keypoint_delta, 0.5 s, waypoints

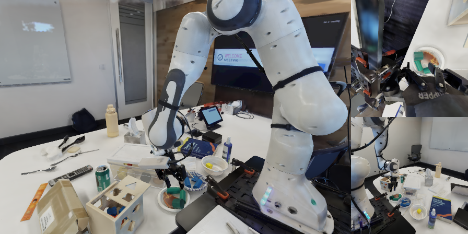R 20 523 592, 33 93 -15, -82 36 44, 64. Camera 633, 1 33 94, 100 -4 0

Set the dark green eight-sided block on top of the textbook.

R494510502493502496498498489
